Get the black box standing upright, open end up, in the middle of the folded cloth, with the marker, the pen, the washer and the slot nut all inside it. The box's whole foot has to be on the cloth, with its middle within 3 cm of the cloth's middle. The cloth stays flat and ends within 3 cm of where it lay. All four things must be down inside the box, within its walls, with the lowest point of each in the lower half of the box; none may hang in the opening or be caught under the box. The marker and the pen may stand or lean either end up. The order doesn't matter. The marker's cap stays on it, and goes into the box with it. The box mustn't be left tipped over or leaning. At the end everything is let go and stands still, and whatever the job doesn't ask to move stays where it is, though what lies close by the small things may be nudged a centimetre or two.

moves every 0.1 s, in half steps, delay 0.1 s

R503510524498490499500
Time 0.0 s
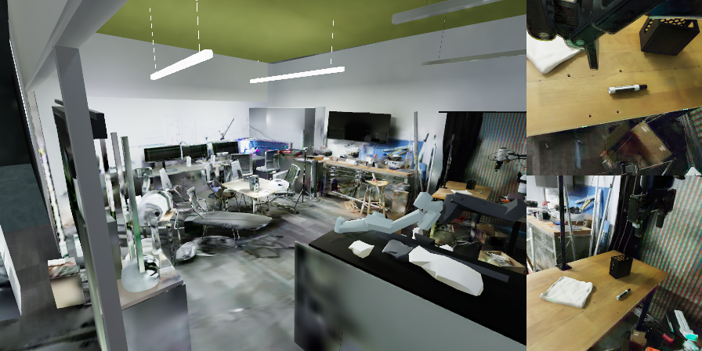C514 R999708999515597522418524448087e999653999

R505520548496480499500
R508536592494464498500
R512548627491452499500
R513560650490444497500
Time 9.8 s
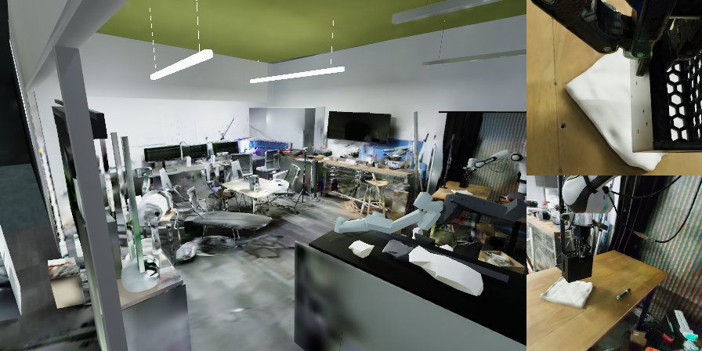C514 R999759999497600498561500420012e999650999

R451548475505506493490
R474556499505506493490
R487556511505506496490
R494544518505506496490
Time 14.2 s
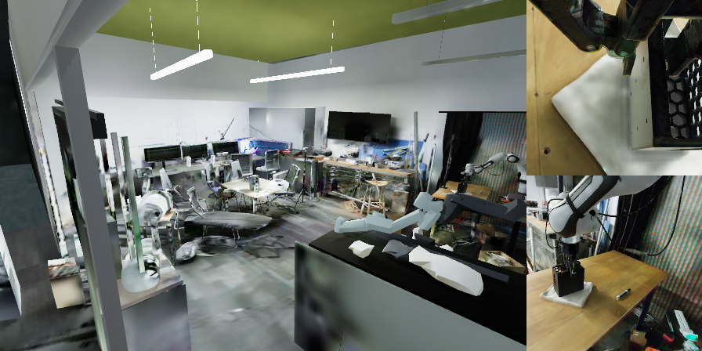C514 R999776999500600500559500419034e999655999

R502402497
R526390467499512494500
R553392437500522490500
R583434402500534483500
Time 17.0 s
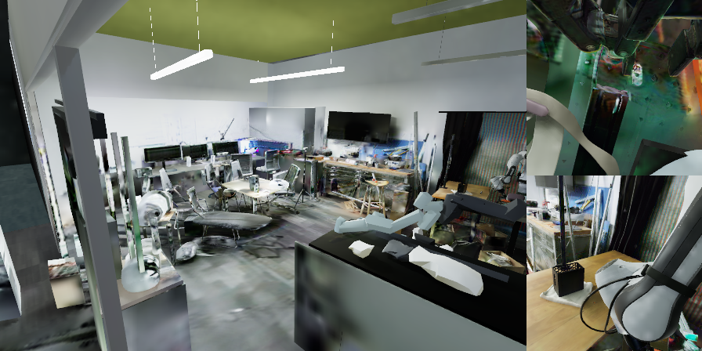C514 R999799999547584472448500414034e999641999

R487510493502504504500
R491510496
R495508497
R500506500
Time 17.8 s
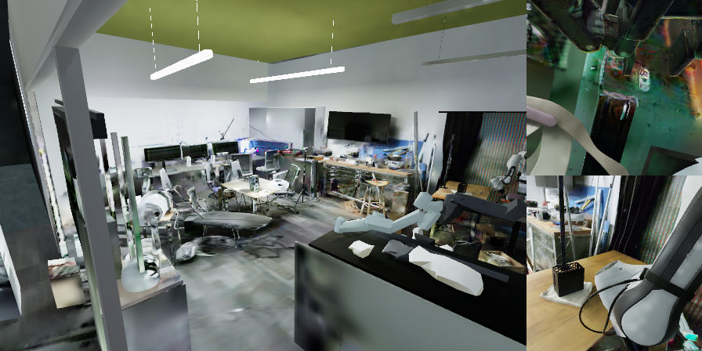C514 R999801999545585472447500415034e999642999

hold
hold
hold
R511512495500494503489
R521524491503490507489
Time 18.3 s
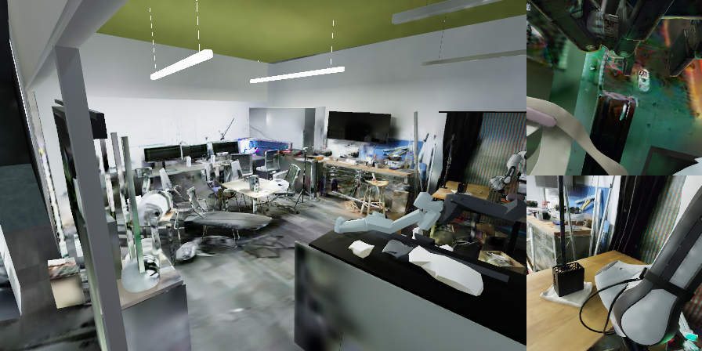C514 R999801999545585472447500415031e999642999

R523524489501490506492
R525528489501488506500
R521528491501488506500
R519528491501488506500
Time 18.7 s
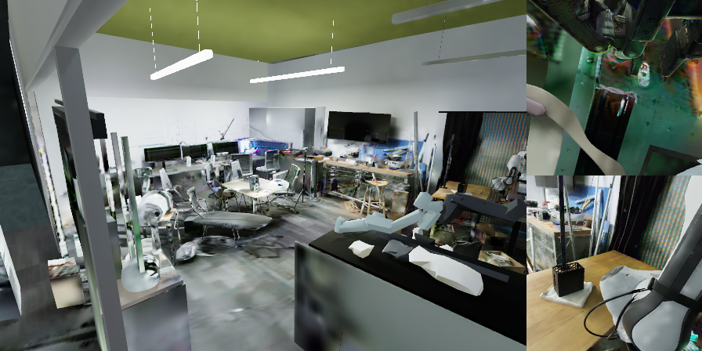C514 R999804999543587475450501414023e999642999

R516522492499490504500
R513518492499490504500
R510518493499490504500
R509514494500490503500
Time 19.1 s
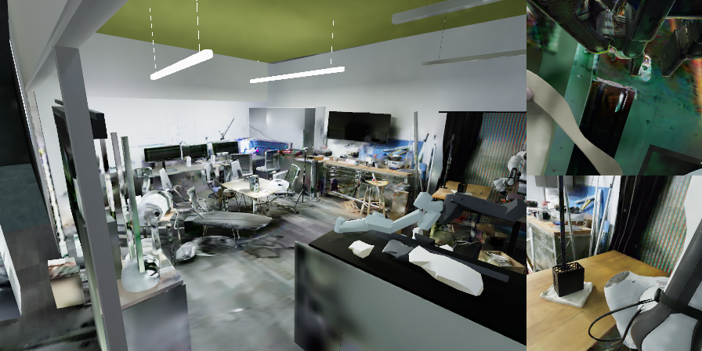C514 R999807999542588477452500412023e999643999

R509514494499492502500
R509512494499492502500
R508512496499492502500
R505510496499492502500
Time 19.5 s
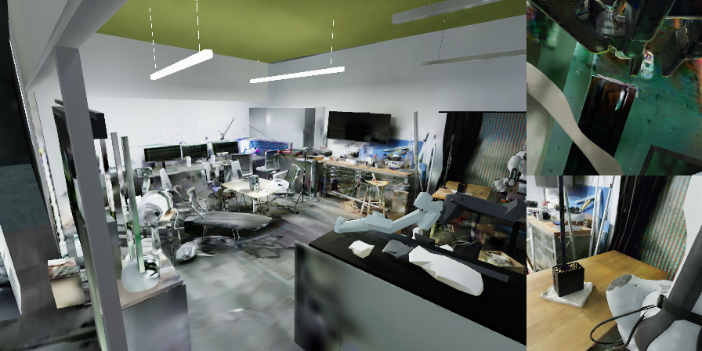C514 R999809999542588478453500412023e999643999

R505508496499494502500
R504508498499494502500
R504508498500494500500
R504508498498494499500
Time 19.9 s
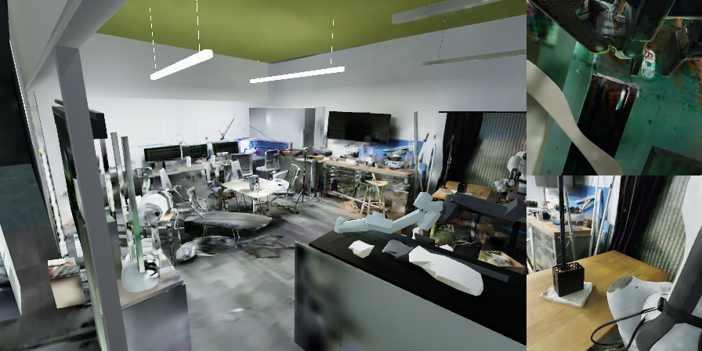C514 R999810999541588479453500412023e999643999

R504506498498494499500
R503504500
hold
hold
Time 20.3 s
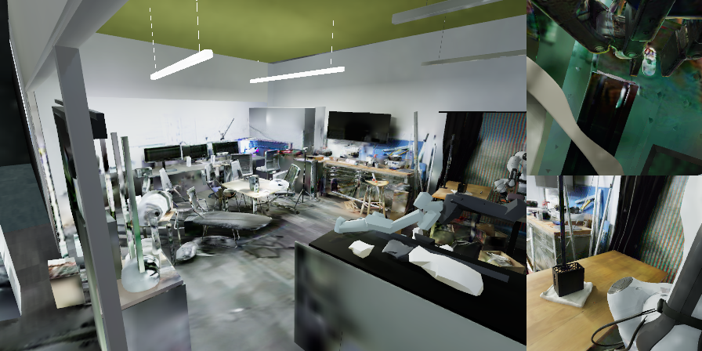C514 R999810999542588478454500411023e999644999

hold
hold
hold
R499502504
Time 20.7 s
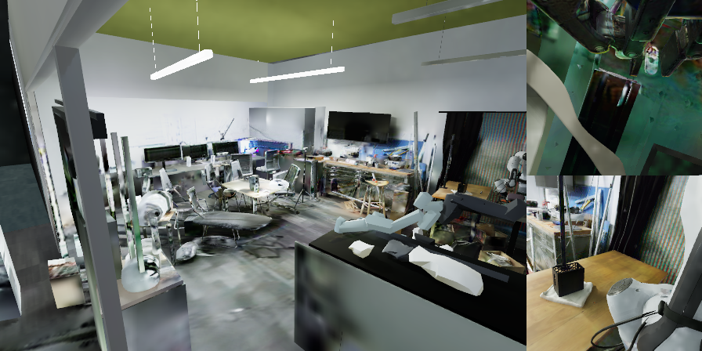C514 R999810999542588479456500410023e999644999

R499500504
hold
hold
hold
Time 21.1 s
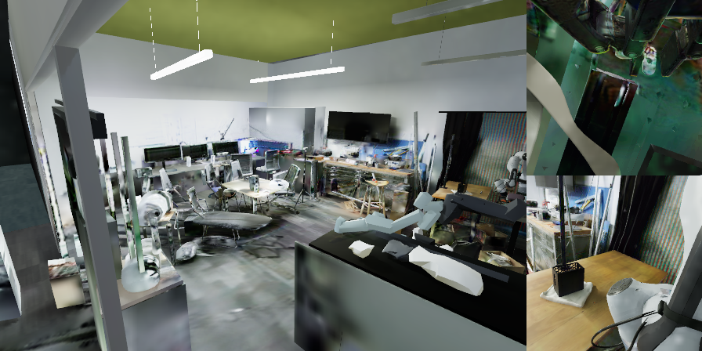C514 R999810999542588479456500410023e999644999

hold
hold
hold
R501498498500500500476
R501496498500500500476
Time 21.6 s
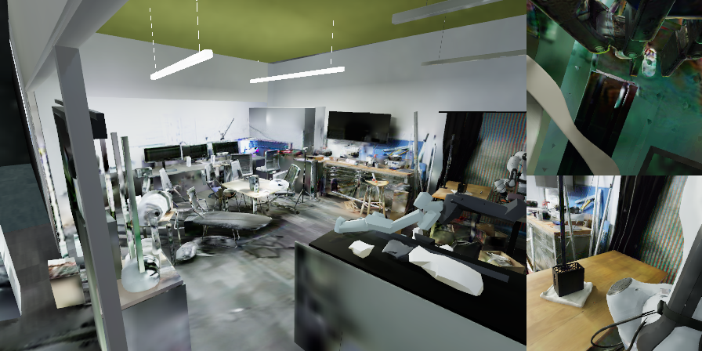C514 R999810999542588479456500410020e999644999

R501496498500500500480
R500496500500500500490
R502492501
R500488503500502497500
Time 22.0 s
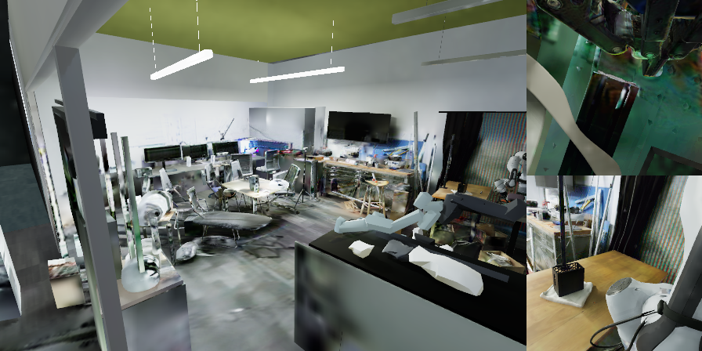C514 R999810999542588479456500410000e999644999

R497476505498502496500
R494464505496502492500
R490456507496502492500
R489452509496500492500
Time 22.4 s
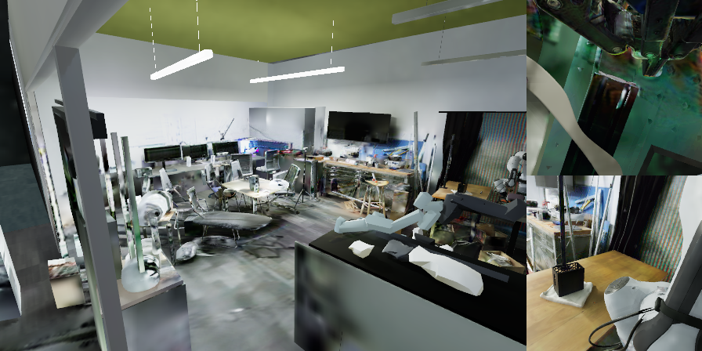C514 R999808999544587478456500410000e999643999

R494460508
R500470507
R505478506
R507484505
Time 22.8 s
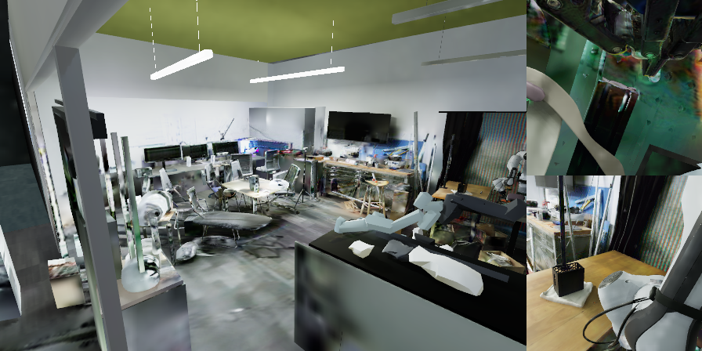C514 R999805999546586477456500410000e999643999

R507484505
R504486505
R502490504
R500494503
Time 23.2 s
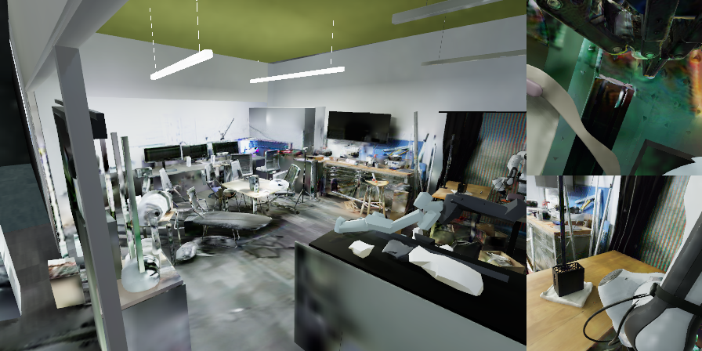C514 R999803999546585477456500410000e999642999

hold
hold
R502504497
R502504497
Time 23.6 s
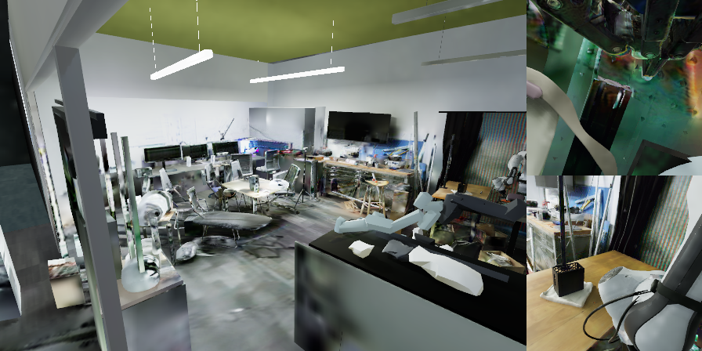C514 R999803999546586477456500410000e999642999

R502504497
R502504497
R502504497
R501504498
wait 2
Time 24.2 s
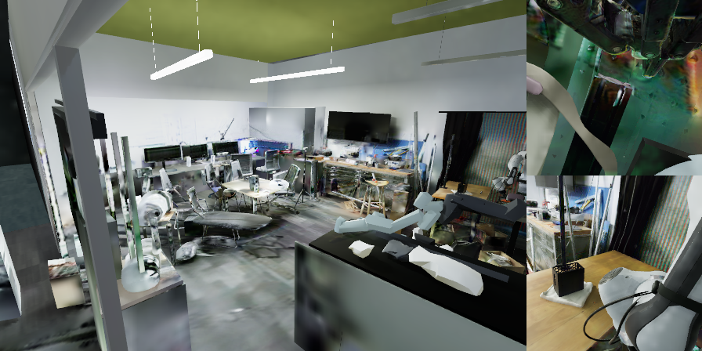C514 R999803999547585477456500410000e999642999

hold
R498502499502502501523
R498502499502502501523
R498502499502502501520
R498502499502502501511
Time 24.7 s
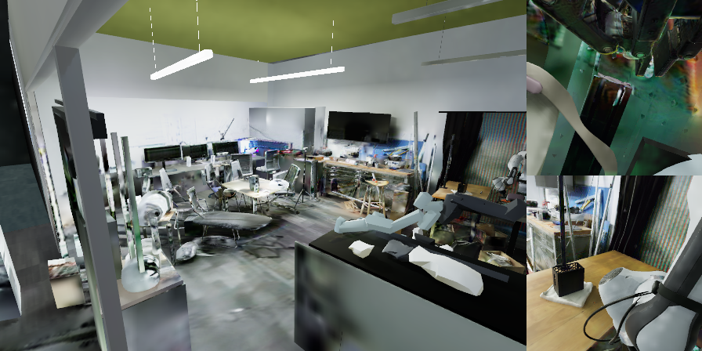C514 R999803999547585477456500410022e999642999

hold
hold
hold
hold
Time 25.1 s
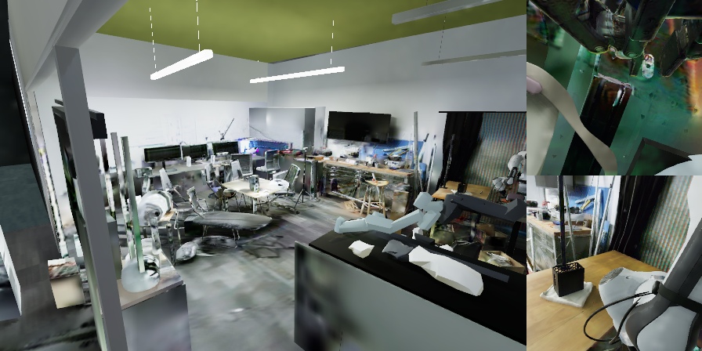C514 R999803999546586477456500410023e999642999

hold
hold
hold
hold
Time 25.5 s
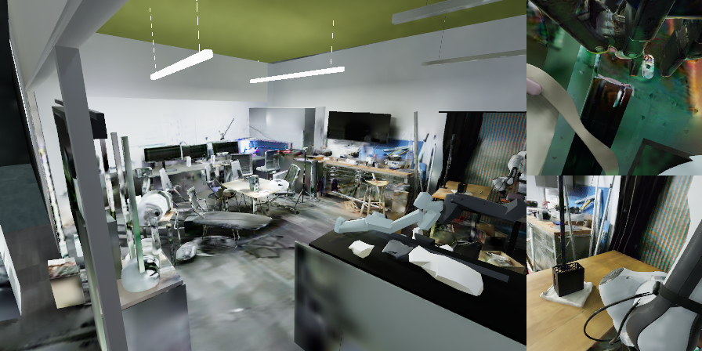C514 R999803999546586477456500410023e999642999

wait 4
R504512501500500503500
R510522503503498507500
R510520503503498507500
R514524500
R511522498501498506500
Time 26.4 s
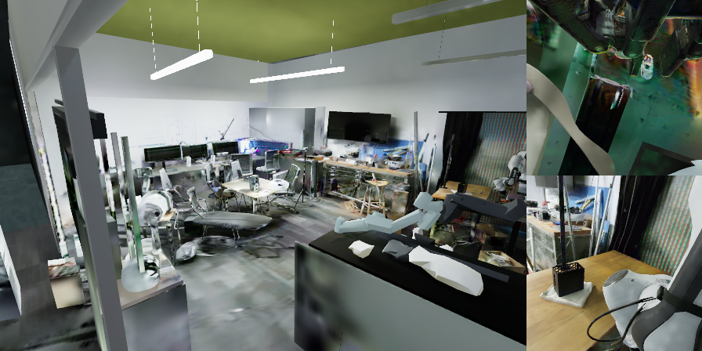C514 R999806999543588479456500410023e999642999

R508520499
R510520497
R508518496
R505516496
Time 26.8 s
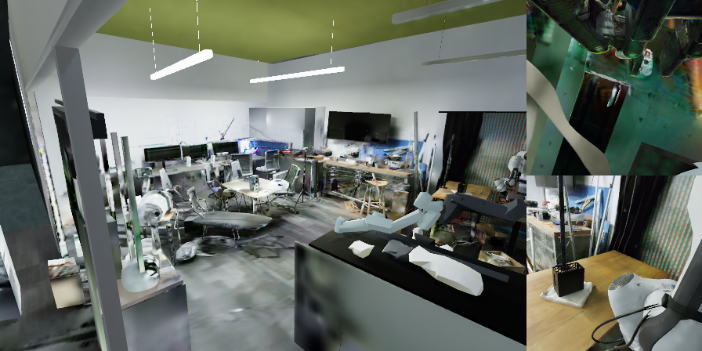C514 R999808999542589480456501410023e999643999

R505514496
R502510497
R502508497
R501508498
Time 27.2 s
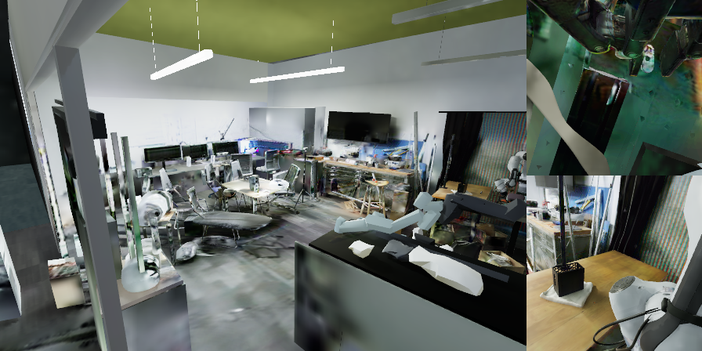C514 R999810999542589480456500410023e999643999

R501508498
R500508500
R500508500
R500508500
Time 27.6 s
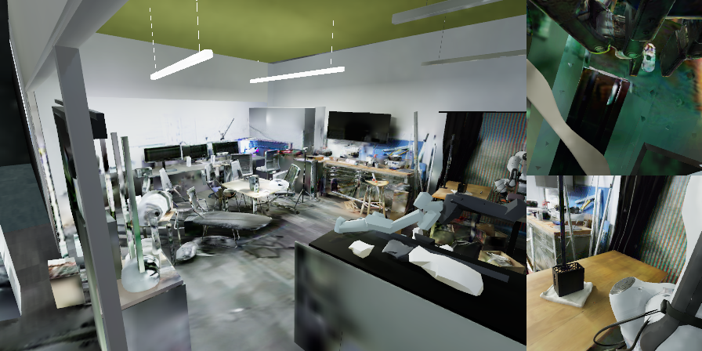C514 R999811999542589480456500410023e999643999

R500506500
R500506500
R500504500
R500504500
R500504500
R500504500
R500504500
R500504500
R500504500
R500504500
R500504500
R500504500
R500504500
R500504500
R500504500498498499476
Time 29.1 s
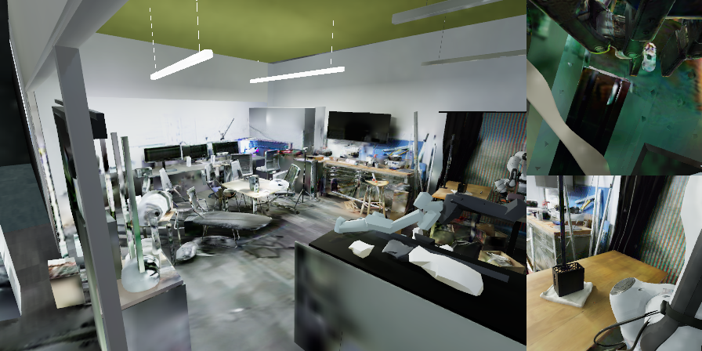C514 R999811999542589480456500410023e999644999

R500502500498498499476
R500502500498498499480
R500496500498498499490
R497490500497498498490
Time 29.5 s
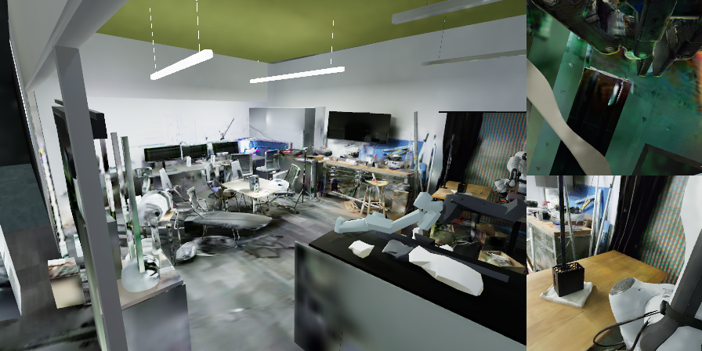C514 R999811999542589480456500410010e999644999

R496484502498498496490
R492472504496498495490
R489460505494498491490
R487452508494498491490
R486448510496498492490
R489454512496498495490
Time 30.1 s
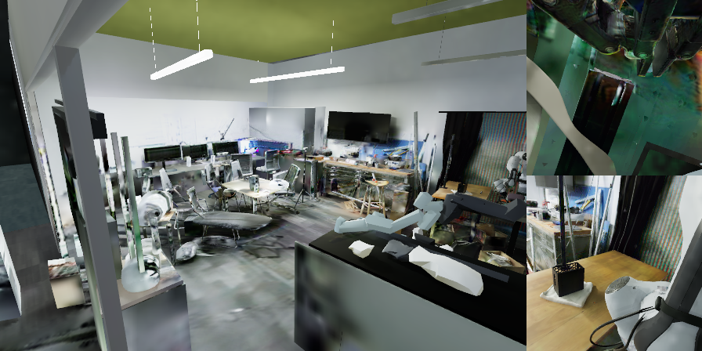C514 R999808999545587478456500410010e999643999

R495462511
R499470509
R501474508
R503476507
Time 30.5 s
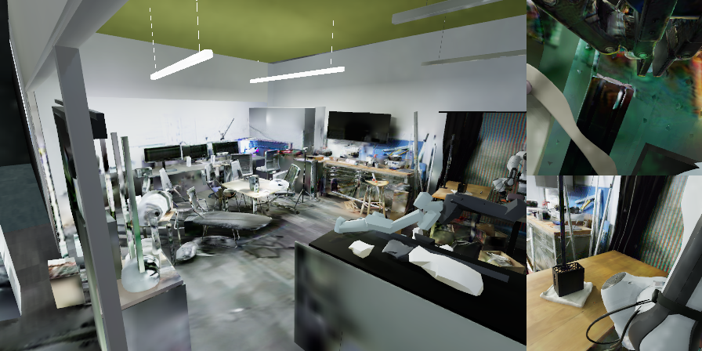C514 R999806999545586477456499410010e999643999

R501478508
R503484507
R504490505
R505496503
